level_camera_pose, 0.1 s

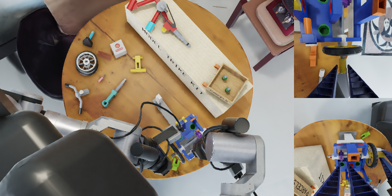R 168 1139 58, -6 100 7, -80 -1 -60, 18. L 59 1198 -3, 45 89 -10, 55 -36 -75, 24. Camera 1312, 0 99 16, 100 0 0
R542785264494600507420499440018 L515799249545589490555464425024

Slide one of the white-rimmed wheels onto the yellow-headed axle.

R542785265494600507420499440018 L514797249545589490555464425024
